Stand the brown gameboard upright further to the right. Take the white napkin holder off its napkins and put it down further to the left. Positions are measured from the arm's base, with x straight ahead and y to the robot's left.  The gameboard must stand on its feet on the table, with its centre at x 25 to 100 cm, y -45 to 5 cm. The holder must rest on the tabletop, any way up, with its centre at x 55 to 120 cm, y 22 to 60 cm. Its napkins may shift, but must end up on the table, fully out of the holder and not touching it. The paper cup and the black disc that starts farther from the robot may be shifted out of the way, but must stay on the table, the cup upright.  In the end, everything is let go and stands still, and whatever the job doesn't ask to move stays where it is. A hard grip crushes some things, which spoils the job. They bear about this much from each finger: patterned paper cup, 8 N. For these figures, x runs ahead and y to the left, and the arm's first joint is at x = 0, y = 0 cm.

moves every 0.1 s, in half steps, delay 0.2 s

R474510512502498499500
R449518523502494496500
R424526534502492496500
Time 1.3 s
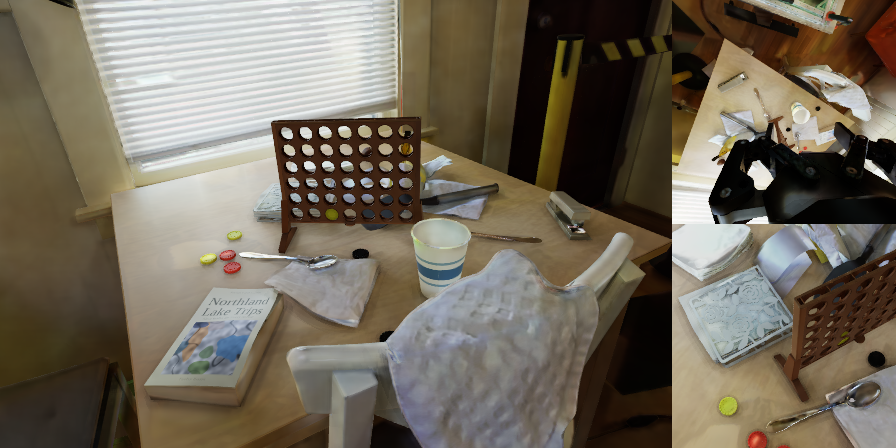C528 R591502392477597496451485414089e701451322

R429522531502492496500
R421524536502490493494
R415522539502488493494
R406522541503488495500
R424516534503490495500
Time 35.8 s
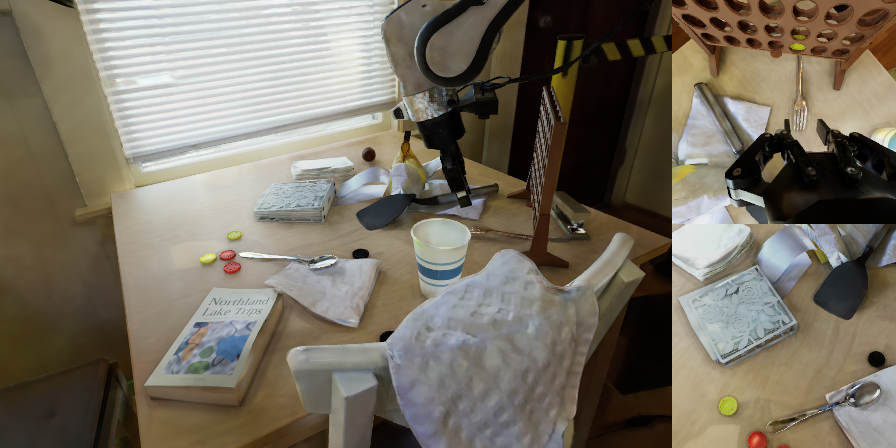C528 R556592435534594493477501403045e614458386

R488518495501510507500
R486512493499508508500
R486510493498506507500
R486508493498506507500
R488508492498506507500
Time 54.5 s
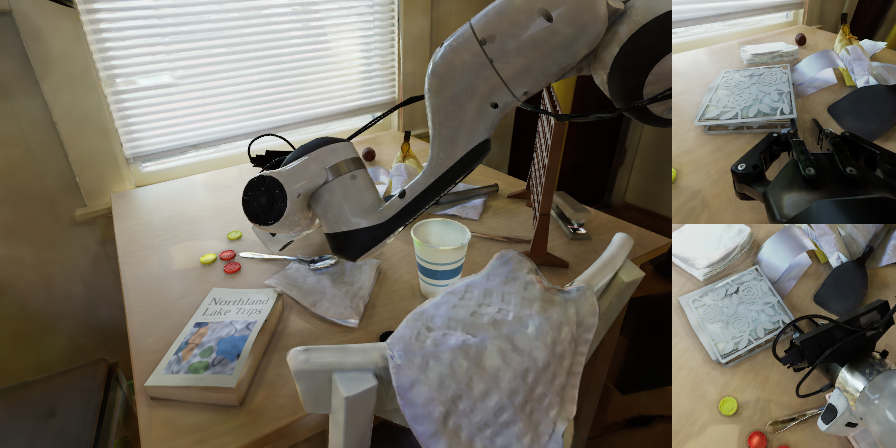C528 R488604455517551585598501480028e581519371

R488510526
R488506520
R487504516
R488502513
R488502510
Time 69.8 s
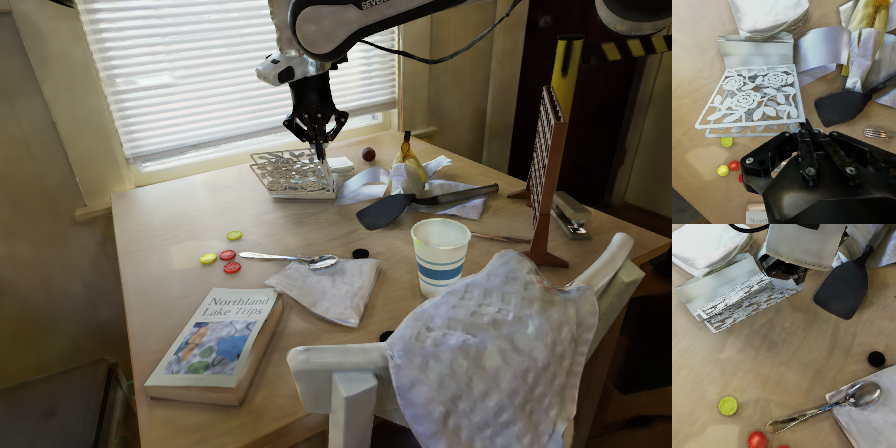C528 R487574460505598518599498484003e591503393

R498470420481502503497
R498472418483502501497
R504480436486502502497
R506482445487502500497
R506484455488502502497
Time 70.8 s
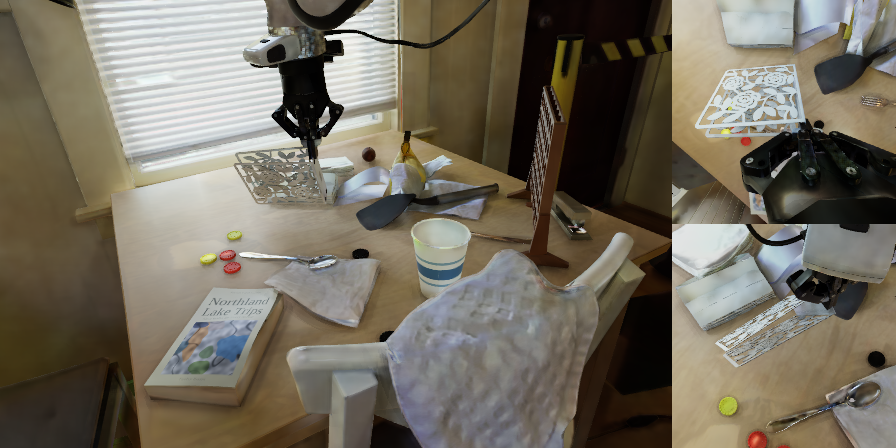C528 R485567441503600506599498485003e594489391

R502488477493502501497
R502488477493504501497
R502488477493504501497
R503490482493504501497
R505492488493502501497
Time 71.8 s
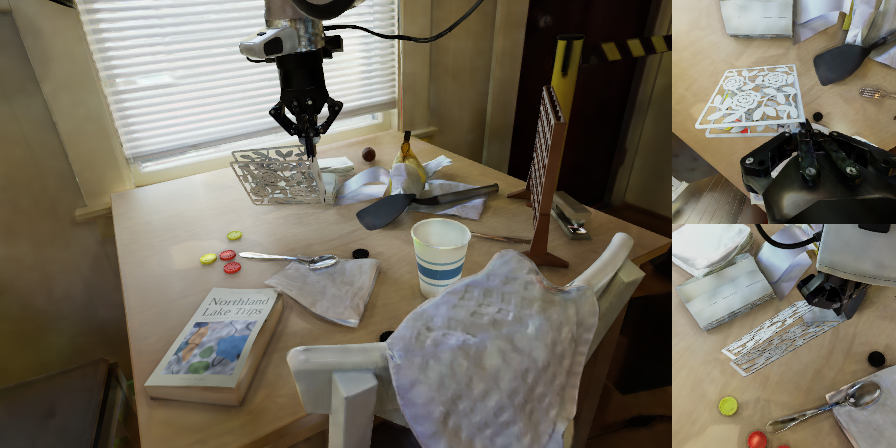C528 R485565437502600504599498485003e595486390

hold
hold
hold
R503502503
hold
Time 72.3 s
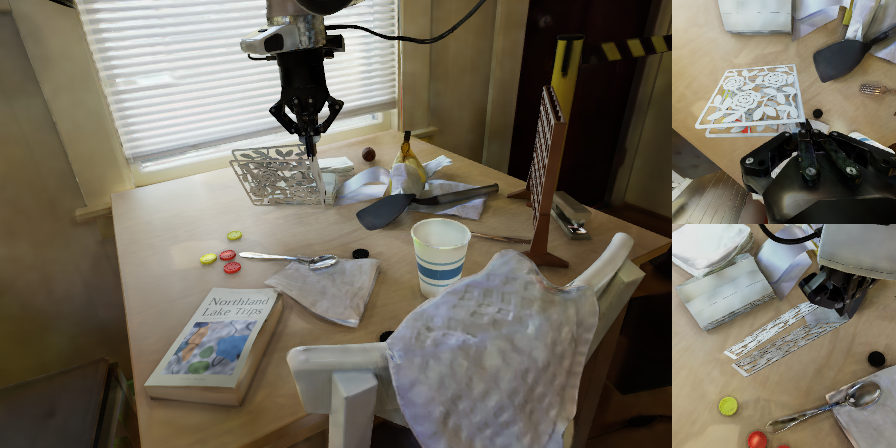C528 R485564436502600502599499484003e595485390

hold
hold
hold
hold
hold
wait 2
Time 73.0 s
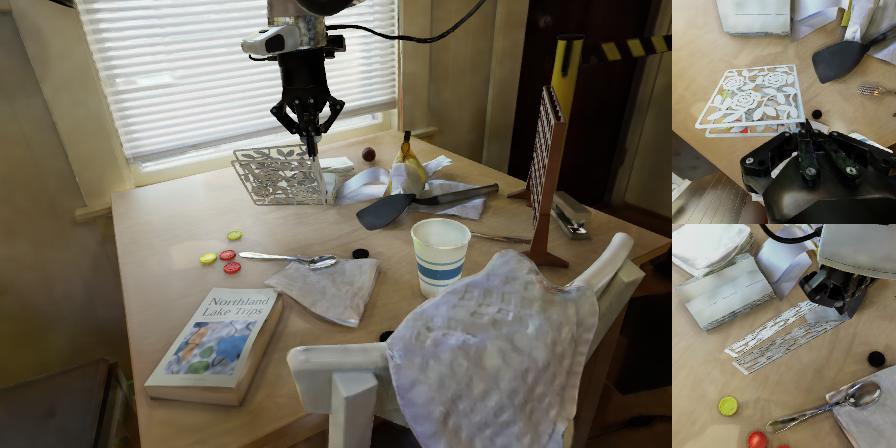C528 R486564436502600502599499484003e595485390

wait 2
R502500499488502502497
R503500497480504504497
R507498496468508506497
R510496499460510508497
R510496497455510509497
R506500495451510510497
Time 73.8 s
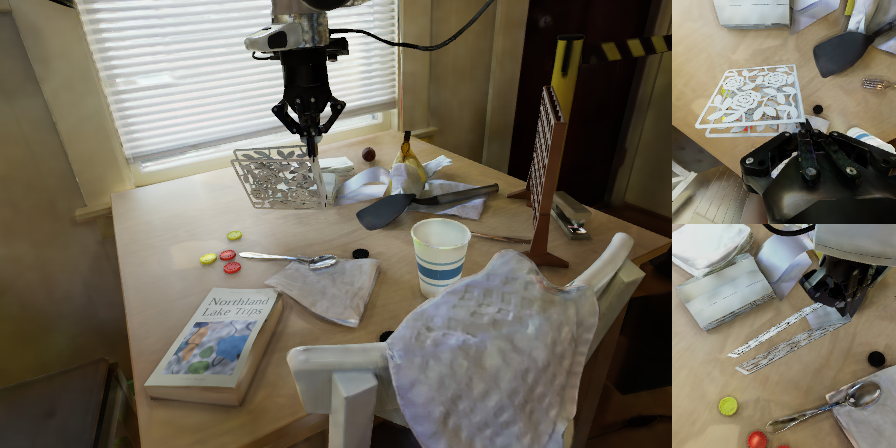C528 R486564435499600494598499482003e596485392

R505506493451510510497
R502512493449510512497
R500516494452510512497
R500516494457508511497
R500518497465506509497
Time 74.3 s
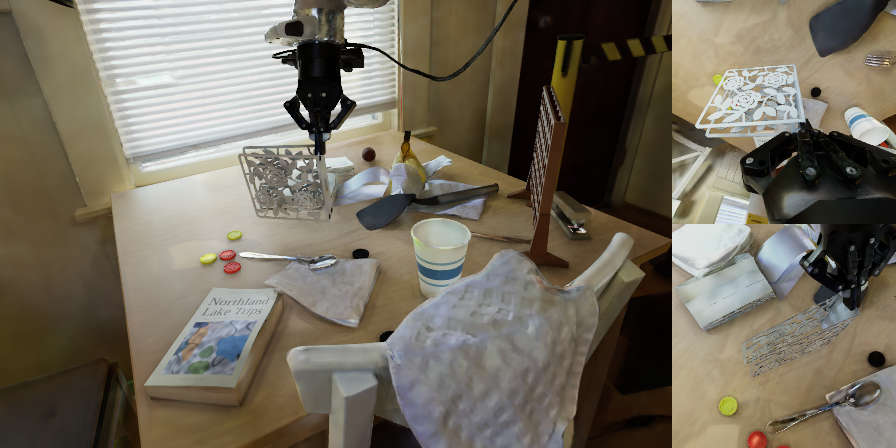C528 R489564434493595469597499475003e599489399

R497520497470504508497
R497522497478502505497
R496522498484500506497e493546511
R497520500488500505497
R496516501490500503497
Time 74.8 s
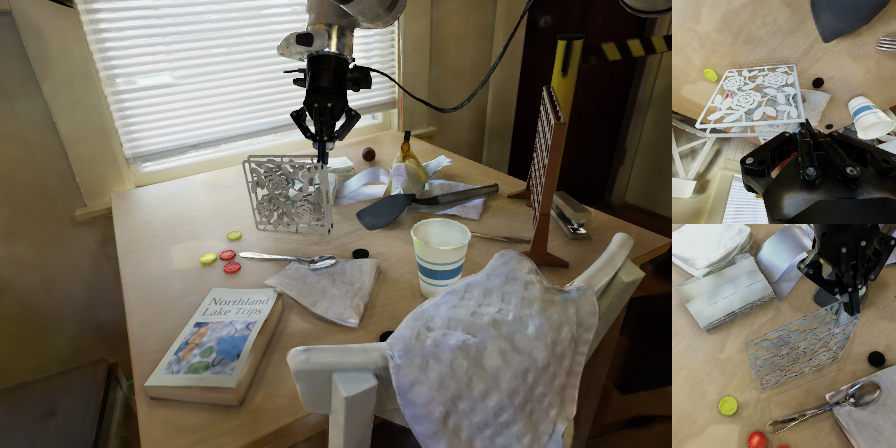C528 R490568434488589455596498471003e600496403

R497516505493500504497
R495516507493500504497
R495516507493502504497
R494518508494502505497e497530505
R494514508495502504497
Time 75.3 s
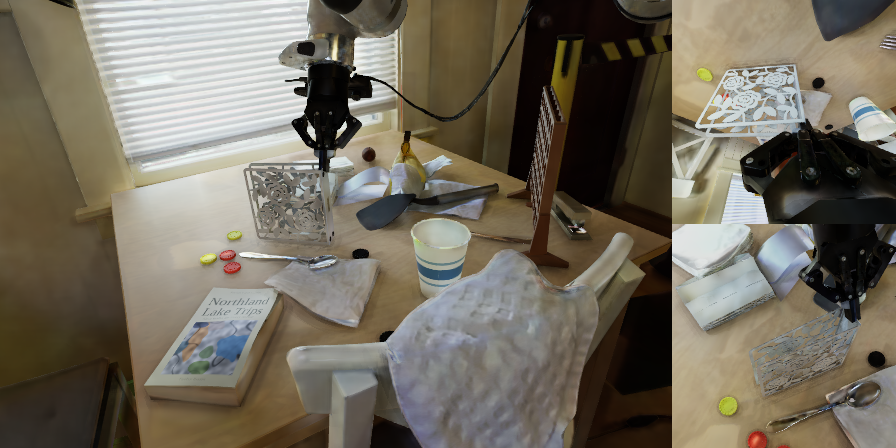C528 R490571433489588453596498472003e600497403

R495510510495502504497
R497508508495500504497
R495506510495500504497
R495506510495500504497
R495506510495502504497
R497506508
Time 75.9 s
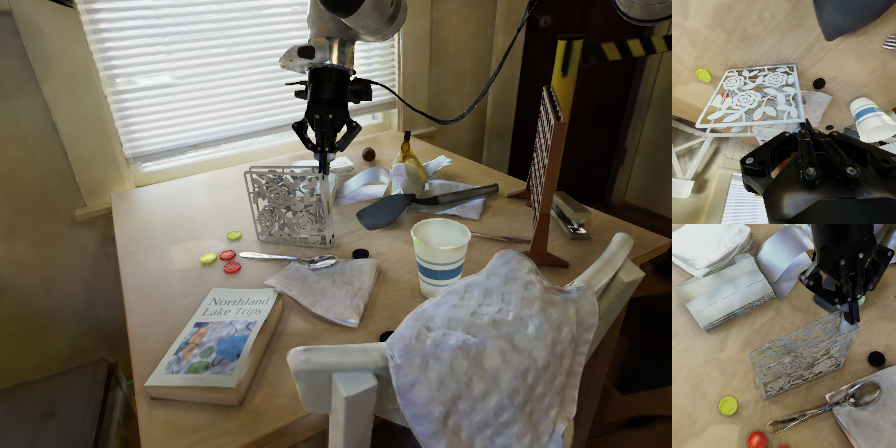C528 R490572433488588453596498472003e600498403

R497502505
hold
hold
R502502496
R505502496
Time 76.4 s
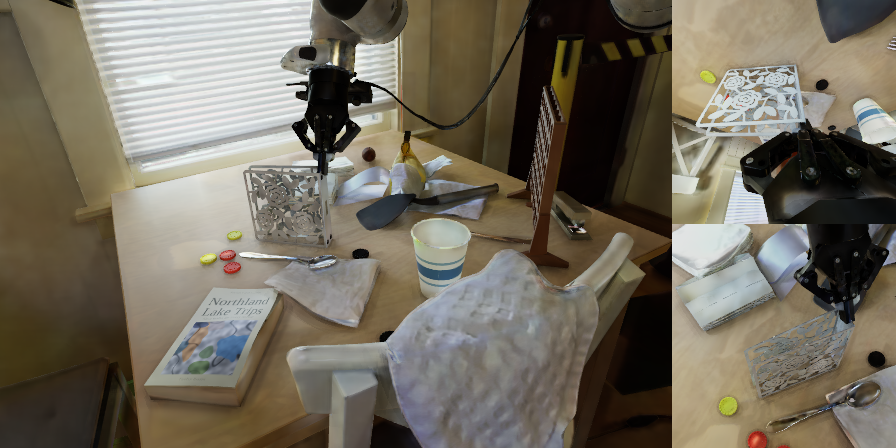C528 R489573434486587452596499471003e599500404

R505502496
R505502496
R506502498
R506502498
R504502499
R506502500
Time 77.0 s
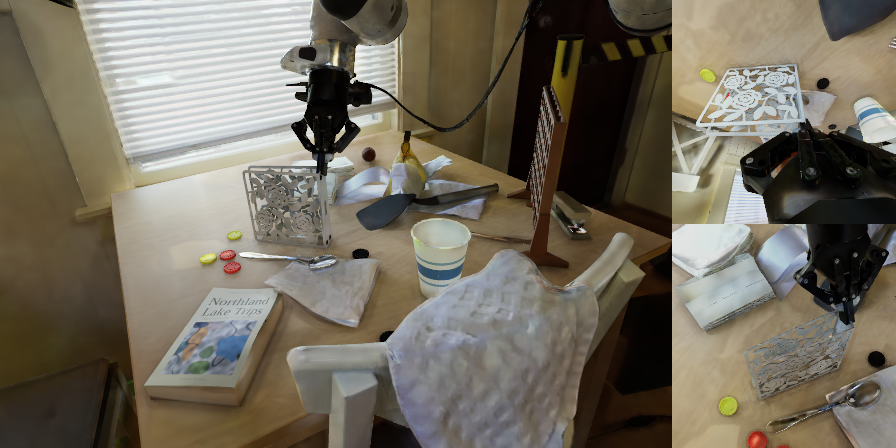C528 R489573434486586451596499471003e599501404

R506502500502498499515
R504502502502498499515
R504502502502500499513
hold
hold
hold
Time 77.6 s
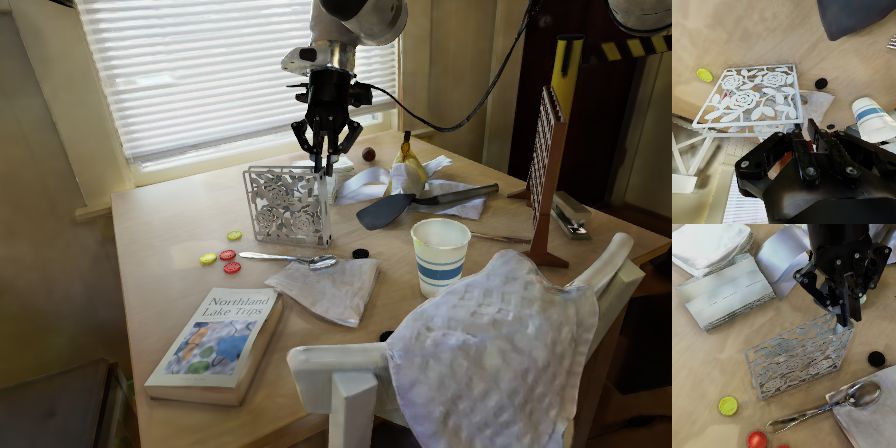C528 R489573433487586451596499472018e599501404

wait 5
R498488504
R500476506
R502450512
R504430517
R520404517500500497509e502484496
R531388515499500496509e514458501
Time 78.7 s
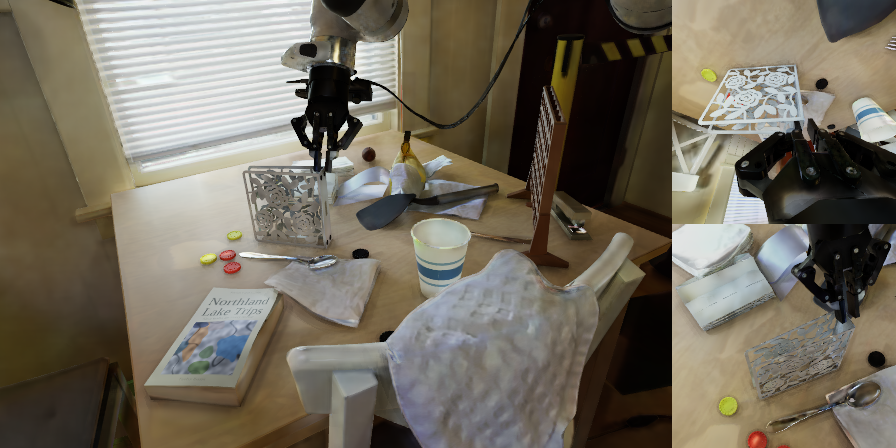C528 R489570435486586452596500471018e600499404

R554390501499500496540
R551420496497500497540e549404508
R574428482496500495540e573370506
R561454476496500495540
R543474476497500497540
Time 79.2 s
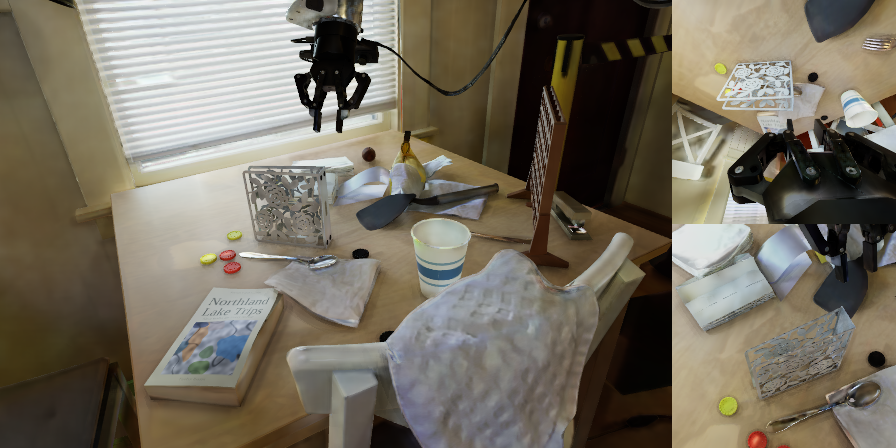C528 R494553438485587453596501471042e603491405

R524488479496500498534
R508498482496500501525
R500500487495500504517
R495496491495502504508
R497492497
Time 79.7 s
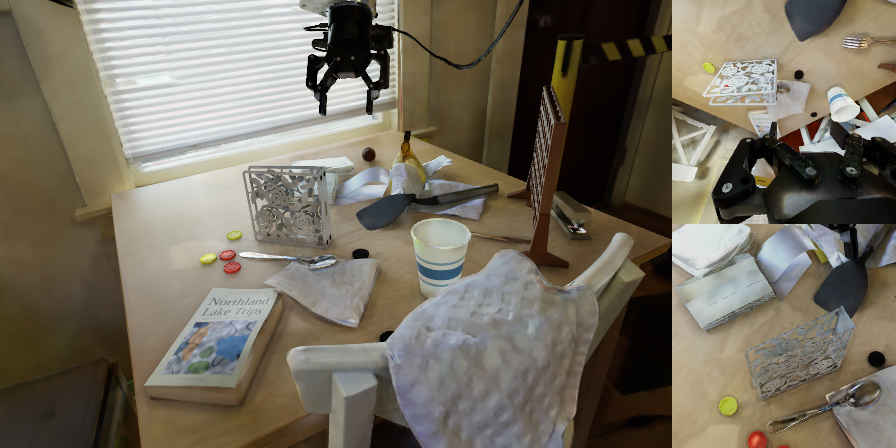C528 R501550436488587453596498472084e610480405

R500490500
R500492503
R500496503
hold
R498504501
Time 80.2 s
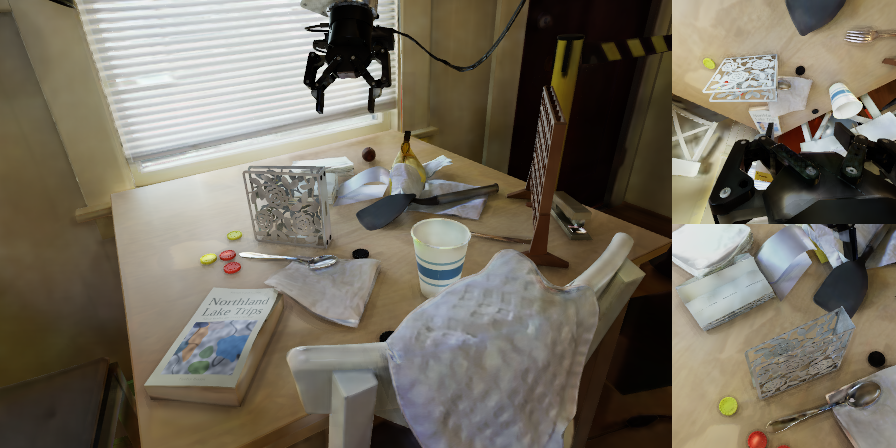C528 R500549435486586451596499471088e611479405

R498504501
R497504500
R496502498
R496502498
hold
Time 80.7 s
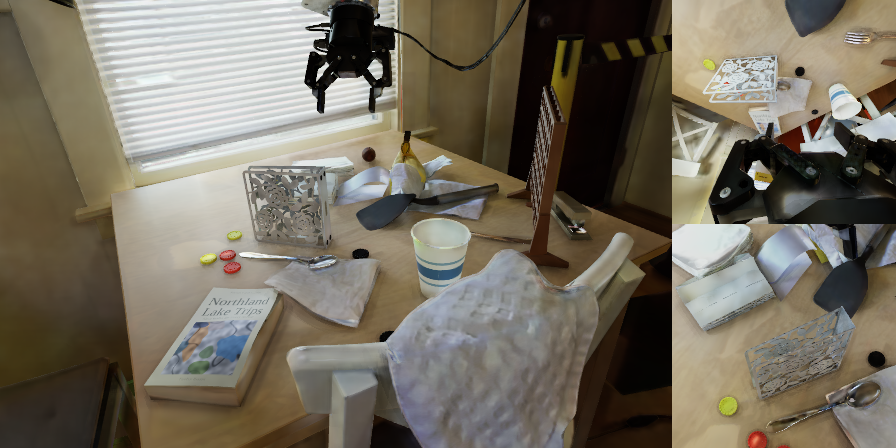C528 R501549435486586451596499471088e611479405

hold
hold
hold
hold
hold
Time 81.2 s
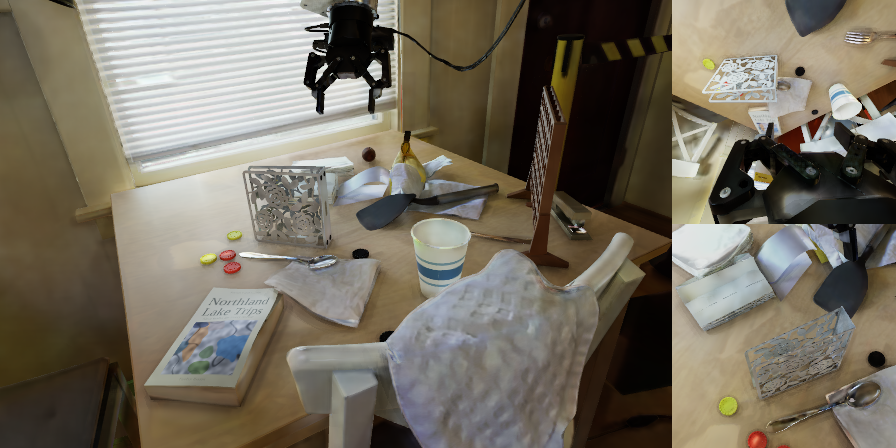C528 R500549435487586451596499471088e610479405

hold
hold
hold
hold
hold
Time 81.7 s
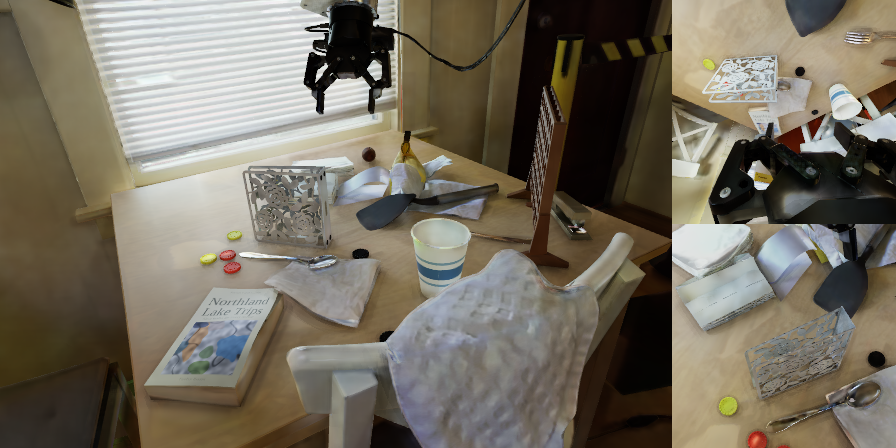C528 R500549435487586451596499471088e610479405

hold
hold
hold
hold
hold
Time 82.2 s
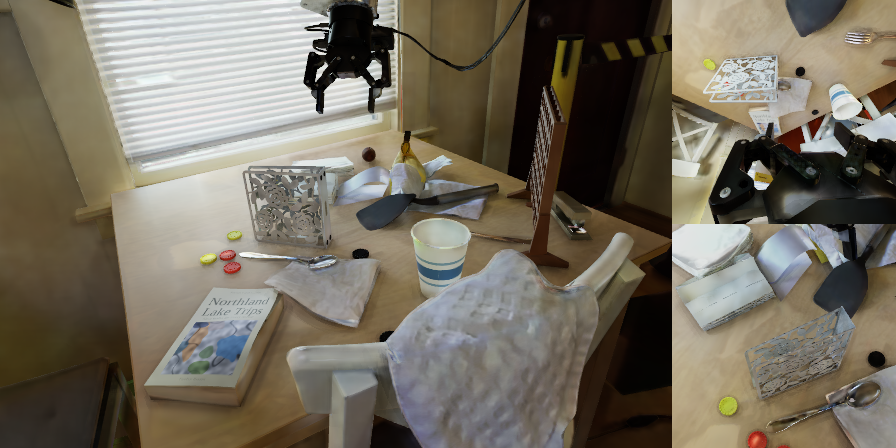C528 R500549435486586452596499471088e610479405

done
